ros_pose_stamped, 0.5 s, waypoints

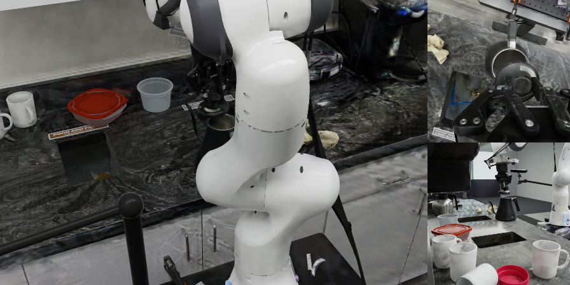R 416 -68 220, -19 -7 -98, -31 95 -1, 38. Camera -609 353 864, 76 -31 -58, -38 -92 0
pose: {position: {x: 0.4160, y: -0.0680, z: 0.2199}, orientation: {x: 0.158, y: -0.982, z: 0.021, w: 0.102}}
gripper: {position: 0.0383}

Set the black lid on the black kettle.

pose: {position: {x: 0.4186, y: -0.0656, z: 0.2186}, orientation: {x: 0.157, y: -0.982, z: 0.014, w: 0.103}}
gripper: {position: 0.0000}
